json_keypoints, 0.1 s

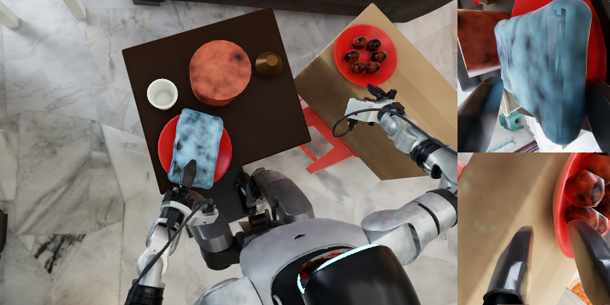R 253 -382 765, 61 -22 -76, 72 -26 65, 27. L 217 123 816, 66 -56 -51, -37 34 -86, 60. Camera 206 142 1615, 3 -15 -99, -34 -93 13
{"right": {"points": [180.1, -355.2, 856.1, 236.3, -375.4, 749.3, 270.0, -387.7, 779.8]}, "left": {"points": [138.5, 189.7, 877.5, 202.3, 136.7, 781.9, 232.3, 109.1, 851.1]}}

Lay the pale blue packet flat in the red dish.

{"right": {"points": [180.1, -355.0, 856.0, 236.7, -375.3, 749.6, 269.8, -387.4, 779.5]}, "left": {"points": [156.6, 173.2, 907.0, 200.0, 137.0, 790.4, 249.4, 94.3, 862.9]}}
